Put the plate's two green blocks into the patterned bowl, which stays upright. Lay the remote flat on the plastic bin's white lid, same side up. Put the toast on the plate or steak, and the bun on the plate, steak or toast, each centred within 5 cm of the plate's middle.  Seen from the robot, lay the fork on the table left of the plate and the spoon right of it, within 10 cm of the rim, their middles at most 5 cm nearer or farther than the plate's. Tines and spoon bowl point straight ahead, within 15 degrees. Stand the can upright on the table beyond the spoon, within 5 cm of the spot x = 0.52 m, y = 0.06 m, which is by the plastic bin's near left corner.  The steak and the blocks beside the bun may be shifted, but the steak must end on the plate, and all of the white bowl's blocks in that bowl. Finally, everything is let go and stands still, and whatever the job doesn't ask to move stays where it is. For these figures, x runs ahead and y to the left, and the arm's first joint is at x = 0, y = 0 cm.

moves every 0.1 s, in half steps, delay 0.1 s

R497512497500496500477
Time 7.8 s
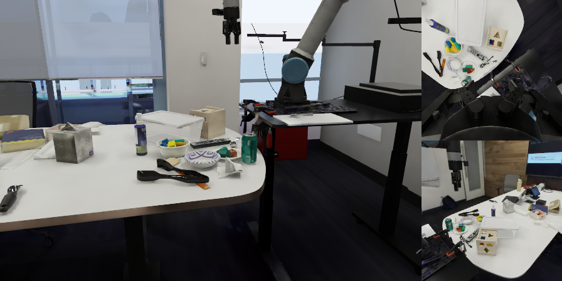C517 R524502646505600498550499587085

R494526494501492502477
R486562486501482502480
R482588481499474503500
R476618475499466503500
R473628472499464504500
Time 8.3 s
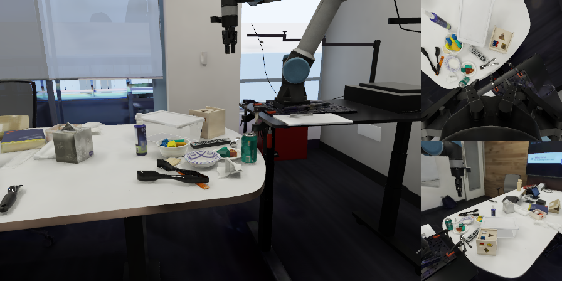C517 R521513644503600499539500592062

R471636468499462504500
R473636467499460504500
R475636466499460504500
R475636466499460504500
R476636468499460504500
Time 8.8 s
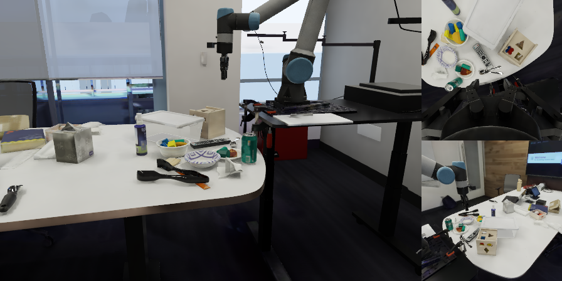C517 R513543638499600499511501599062

R476636468499460504500
R476636468499460504500
R475636466499460504500
R478634468499462504500
R480632467499462504500
